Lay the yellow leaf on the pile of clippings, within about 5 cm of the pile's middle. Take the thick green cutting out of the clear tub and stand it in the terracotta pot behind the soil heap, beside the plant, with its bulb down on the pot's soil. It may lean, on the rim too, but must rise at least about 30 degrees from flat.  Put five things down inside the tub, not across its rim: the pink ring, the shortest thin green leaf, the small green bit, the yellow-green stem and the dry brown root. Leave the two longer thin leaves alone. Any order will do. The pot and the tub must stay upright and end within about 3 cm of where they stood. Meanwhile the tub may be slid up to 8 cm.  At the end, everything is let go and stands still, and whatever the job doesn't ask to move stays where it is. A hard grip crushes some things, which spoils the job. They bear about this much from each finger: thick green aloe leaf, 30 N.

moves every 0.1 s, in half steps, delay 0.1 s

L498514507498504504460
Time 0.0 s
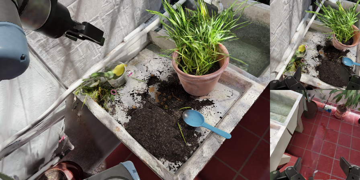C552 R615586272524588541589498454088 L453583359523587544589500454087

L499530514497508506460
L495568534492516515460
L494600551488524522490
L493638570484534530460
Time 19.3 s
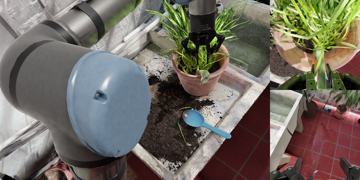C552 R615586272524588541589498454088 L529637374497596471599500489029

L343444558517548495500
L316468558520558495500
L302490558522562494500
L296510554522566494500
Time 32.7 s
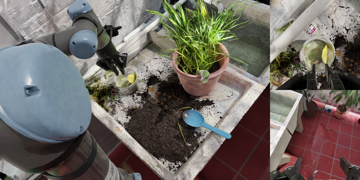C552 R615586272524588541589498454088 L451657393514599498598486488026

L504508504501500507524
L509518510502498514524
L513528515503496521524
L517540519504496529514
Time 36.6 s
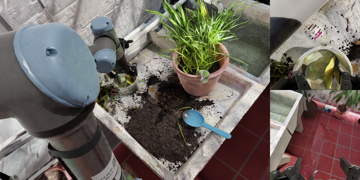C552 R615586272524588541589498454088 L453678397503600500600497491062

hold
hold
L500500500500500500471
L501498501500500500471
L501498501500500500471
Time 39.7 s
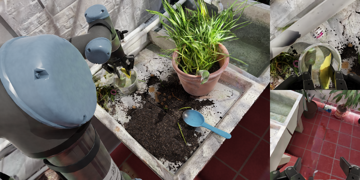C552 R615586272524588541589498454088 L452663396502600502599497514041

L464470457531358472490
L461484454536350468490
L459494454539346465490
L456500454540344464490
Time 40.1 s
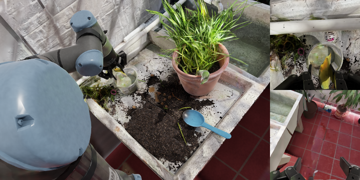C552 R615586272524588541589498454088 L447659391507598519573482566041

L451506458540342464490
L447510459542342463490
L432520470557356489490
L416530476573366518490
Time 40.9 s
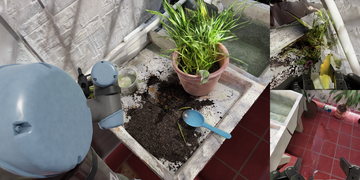C552 R615586272524588541589498454088 L429666387459573555483435574041

L456524505538454530490
L476514500520476517490
L489508499511488509490
L494504500504494504490
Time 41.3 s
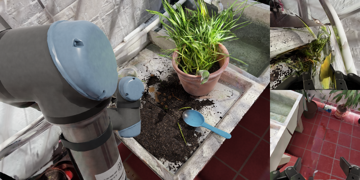C552 R615586272524588541589498454088 L424668388440558556480422559040

hold
hold
hold
hold
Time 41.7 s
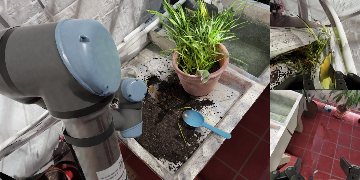C552 R615586272524588541589498454088 L423668388438556555480421558040

hold
hold
hold
hold
hold
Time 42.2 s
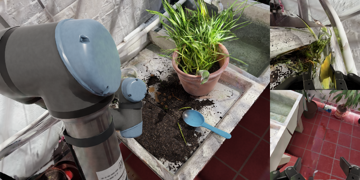C552 R615586272524588541589498454088 L424669388439557555480421558040

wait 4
L494504503
L490506507
L479512513
L469520520501502501490
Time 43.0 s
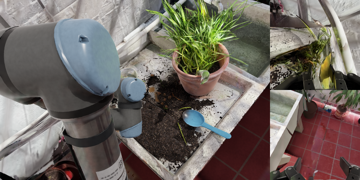C552 R615586272524588541589498454088 L423669388439557555480421558040

L468522524
L469524525
L473524524
L478522520
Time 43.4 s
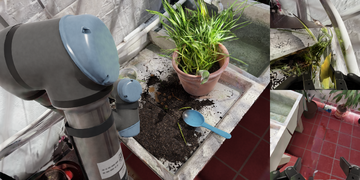C552 R615586272524588541589498454088 L419671390439556556480421558040

L485516516
L491510511
L495506507
L498504504
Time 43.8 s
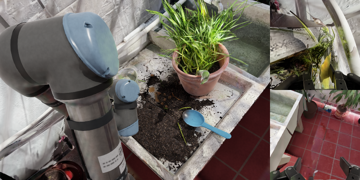C552 R615586272524588541589498454088 L417673392439556556481421558040

hold
hold
hold
hold
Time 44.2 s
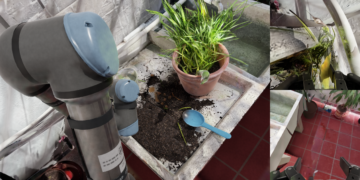C552 R615586272524588541589498454088 L417673392439556556481421558040

hold
L500498500500500500514
L500498500500500500510
L500498500500500500510
L500498500500500500510
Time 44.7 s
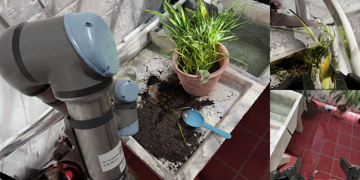C552 R615586272524588541589498454088 L417674392439556556481421558044

L506494495499500499506
L510490491497500497500
L521482484492502494500
L531476478488502492500
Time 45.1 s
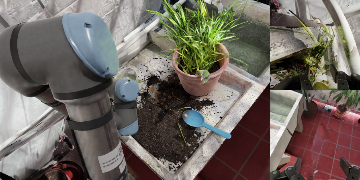C552 R615586272524588541589498454088 L418673392439557556480421558050

L540468470485504489500
L549462464482504486500
L544466466484504488500
L538470471485502489500
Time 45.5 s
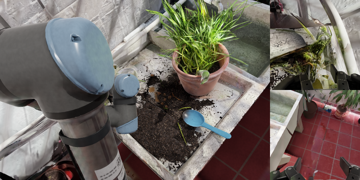C552 R615586272524588541589498454088 L422668389443563553477426563050

L527480479490502492500
L516488485493500495500
L509494492
L504498496
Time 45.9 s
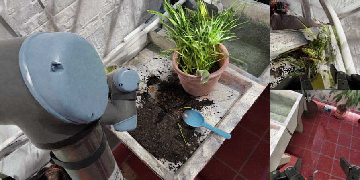C552 R615586272524588541589498454088 L425666386445567550476430567050

hold
hold
hold
hold
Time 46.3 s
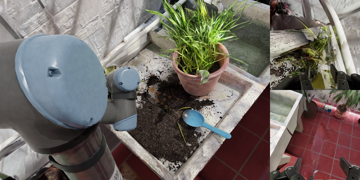C552 R615586272524588541589498454088 L426666386445567550475430567050

hold
L503496500502492496516
L504494499505484490516
L509490498507470483516
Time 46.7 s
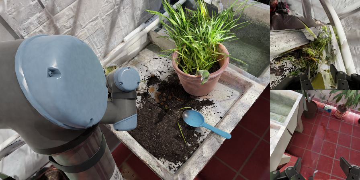C552 R615586272524588541589498454088 L426666386445567549474430566050

L510484496510460478516
L514480498513442467506
L519474497516428458500
L524472503520412450500
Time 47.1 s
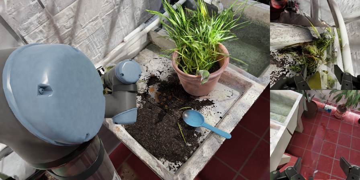C552 R615586272524588541589498454088 L427664386444572542454431557066

L528470507523400442500
L532472514523392436500
L533474522525386435500
L531480529525384432500
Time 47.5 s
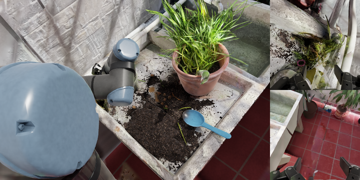C552 R615586272524588541589498454088 L431661387449582527421443524066

L529484533525382432500
L526488538525382432500
L526492541525382432500
L523494541522388435500
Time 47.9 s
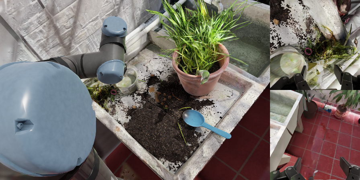C552 R615586272524588541589498454088 L435660391465592515408468477066

L522496542522394437500
L517500533517414450500
L513500529512432460500
L507500520508454474500
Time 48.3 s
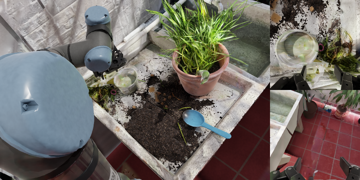C552 R615586272524588541589498454088 L438659396482598512421493439066

L504502513505472485500
L501502507503484492500
L500502503502492496500
hold
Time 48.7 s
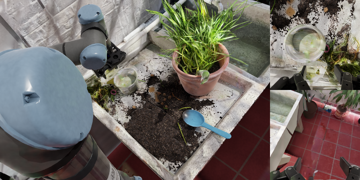C552 R615586272524588541589498454088 L439659397487598513429500430066

hold
hold
hold
hold
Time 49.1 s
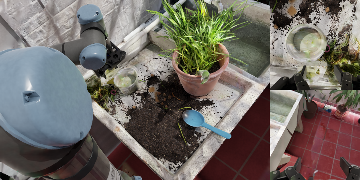C552 R615586272524588541589498454088 L439659397488598513429500429066

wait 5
L496502498503498506500
L493504498504494510500
L483512496511486525500
L475518496518480535500
L465524494524472548500
L458528492531466558500
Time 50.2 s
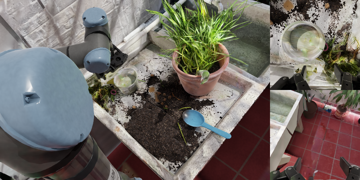C552 R615586272524588541589498454088 L436661397476596516434496425066

L455530492533462564500
L454532490537460569500
L452540492534458558500
L451548493529458547500
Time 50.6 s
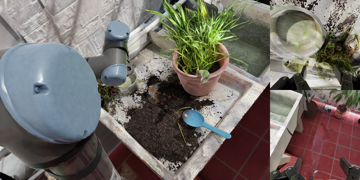C552 R615586272524588541589498454088 L430666396449583522448491415066

L455552495521462529500
L460556498515464516500
L466556501510468505500
L470554503507472499500
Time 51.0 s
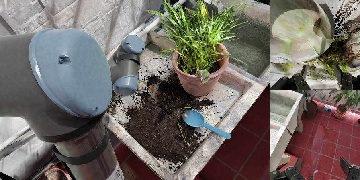C552 R615586272524588541589498454088 L425672395436574519463493407066

L476552506506474497500
L483552505504474496500
L497546506501474489500
L510540508498474480500
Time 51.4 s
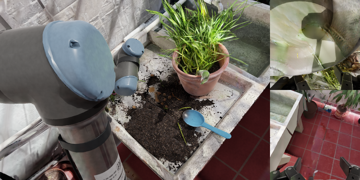C552 R615586272524588541589498454088 L423678396435575514474495404066

L522530507496476474500
L529522506495476470500
L535516506493476468500
L539512505493476466500
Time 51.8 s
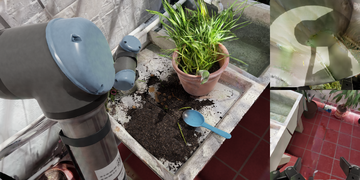C552 R615586272524588541589498454088 L425682396442582506483495402066

L539510505493478468500
L535506503494480473500
L525502504495484480500
L517500504496490487500
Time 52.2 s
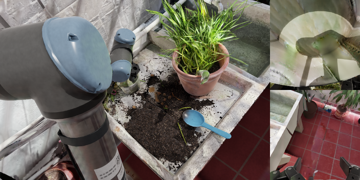C552 R615586272524588541589498454088 L429684396453588499491494401066

L510498505499494493500
L506498503
L503496503
L501498501
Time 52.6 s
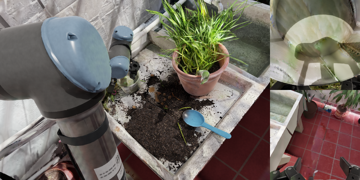C552 R615586272524588541589498454088 L430684397455589497493493400066

L500498503
L500498503
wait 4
L497500500503506497500
L493500498507514496500
